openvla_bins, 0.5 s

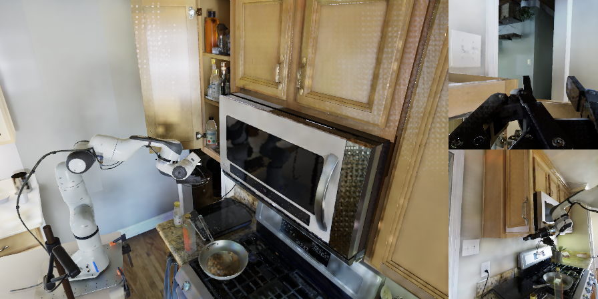R -195 72 1728, 6 -12 99, -100 1 7, 44. Camera 1243, -1 -91 -41

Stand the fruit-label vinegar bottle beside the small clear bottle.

164 46 93 140 139 133 125
